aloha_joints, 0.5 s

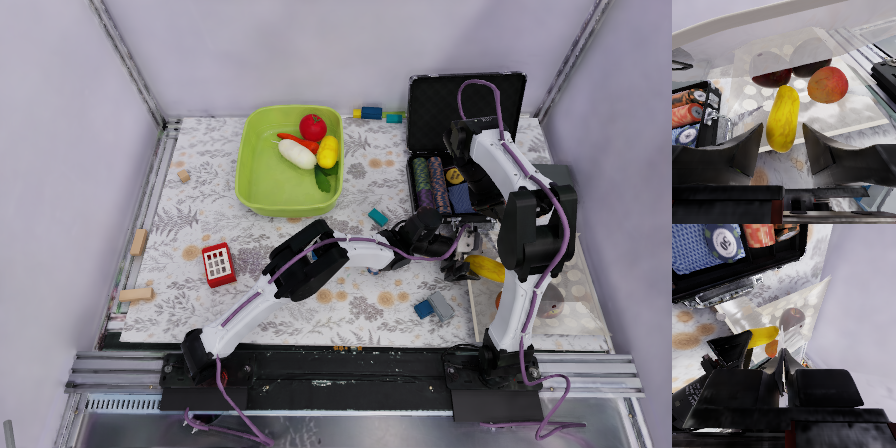R joints 9 113 95 -82 34 14, 315 -343 143, -4 -57 -82, -2 -82 57, 2. L joints -60 148 102 31 39 16, 245 -307 45, -17 -96 -21, -97 20 -12, 65. Camera -182 6 950, 51 2 -86, 1 -100 -2
[-1.052, 2.591, 1.776, 0.544, 0.684, 0.282, 0.72, 0.151, 1.978, 1.665, -1.432, 0.596, 0.248, 0.02]

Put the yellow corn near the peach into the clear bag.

[-1.049, 2.594, 1.774, 0.545, 0.684, 0.284, 0.73, 0.151, 1.978, 1.665, -1.432, 0.596, 0.248, 0.00]
